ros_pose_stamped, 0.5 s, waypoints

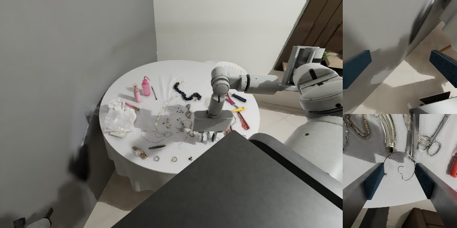R 290 -458 46, -1 0 -100, -60 -80 0, 49. L 502 304 -61, 70 -15 -69, -20 -98 1, 94. Base. Head -38 47. Camera 47 -38 719, 53 -43 -73, -63 -78 0
right_pose: {position: {x: 0.2904, y: -0.4585, z: 0.0455}, orientation: {x: 0.948, y: -0.318, z: -0.006, w: 0.000}}
right_gripper: {position: 0.0491}
left_pose: {position: {x: 0.5018, y: 0.3043, z: -0.0606}, orientation: {x: 0.916, y: -0.091, z: 0.389, w: 0.044}}
left_gripper: {position: 0.0940}
base: {forward: 0.0000, left: 0.0000, turn_left: 0.000}
head: {pan: -0.670, tilt: 0.821}

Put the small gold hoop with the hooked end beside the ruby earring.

right_pose: {position: {x: 0.2283, y: -0.4050, z: 0.0222}, orientation: {x: 0.945, y: -0.327, z: -0.004, w: -0.003}}
right_gripper: {position: 0.0435}
left_pose: {position: {x: 0.5018, y: 0.3044, z: -0.0608}, orientation: {x: 0.916, y: -0.091, z: 0.389, w: 0.044}}
base: {forward: 0.0000, left: 0.0000, turn_left: -0.002}
head: {pan: -0.670, tilt: 0.819}
